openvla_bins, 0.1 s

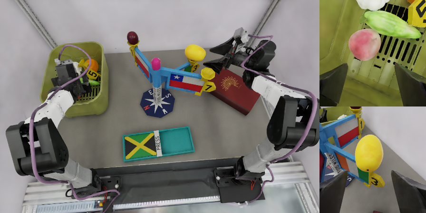R 215 -217 723, -91 -38 19, 42 -81 40, 83. L -410 -77 819, -44 -24 87, 88 -32 36, 88. Camera 816, -1 -45 -89

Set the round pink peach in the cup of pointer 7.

128 128 128 128 128 128 238 128 128 128 128 128 128 255
